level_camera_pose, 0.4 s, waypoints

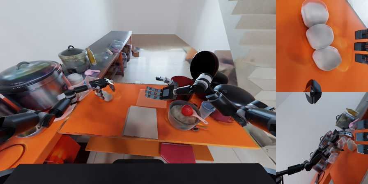R 118 422 574, -87 -50 4, 50 -87 3, 114, tips -109 -41 144, -160 -172 131, -134 -193 131, -109 -213 122. L -326 637 686, -8 99 -7, 20 8 98, 114, tips -111 43 144, -160 174 129, -136 197 130, -107 213 120. Base. Camera 721, 0 66 75, 100 0 0
R529605394413450504550413503114t500500500i500500500m500500500r500500500 L418659421492599493520508598114t500500500i500500500m500500500r500500500 B500500500

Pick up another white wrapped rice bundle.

L419668421492599493520508598114
